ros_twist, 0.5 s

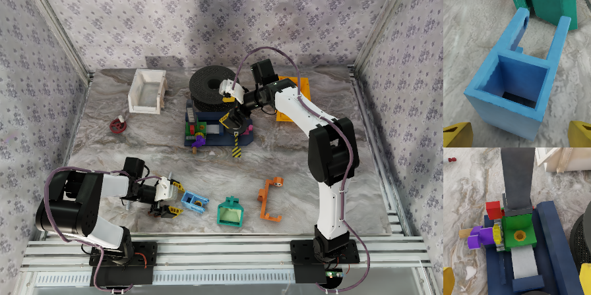R 425 -9 165, 12 80 -59, 99 -15 1, 80. L 162 141 24, -2 -87 -50, -100 3 0, 58. Camera -161 -6 947, 49 1 -87, -1 -100 -1

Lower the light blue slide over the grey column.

right_twist: {linear: {x: 0.000, y: 0.000, z: 0.000}, angular: {x: 0.00, y: 0.00, z: 0.00}}
right_gripper: {position: 0.080}
left_twist: {linear: {x: 0.000, y: 0.044, z: 0.026}, angular: {x: 0.00, y: 0.00, z: 0.00}}
left_gripper: {position: 0.059}
